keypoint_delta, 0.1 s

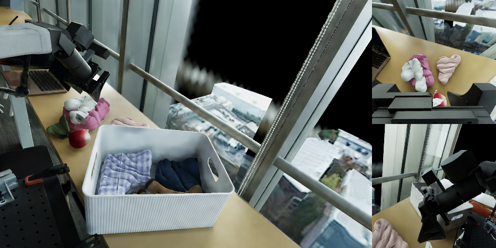R -286 344 681, 20 73 65, 92 8 -37, 74. Camera 537, 12 48 87, 97 -23 0

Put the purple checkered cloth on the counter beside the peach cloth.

R546449435540503503515511461
